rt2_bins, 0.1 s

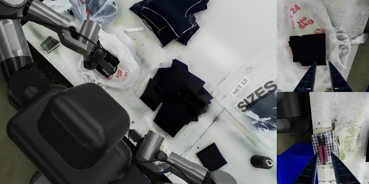R 136 -181 53, 0 0 -100, 100 0 0, 31. L 260 280 123, 0 0 -100, -100 -9 0, 28. Camera 110 -144 1150, 18 17 -97, 69 -72 0

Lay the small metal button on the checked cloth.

0 128 128 128 128 128 128 174 128 128 128 128 128 128 185
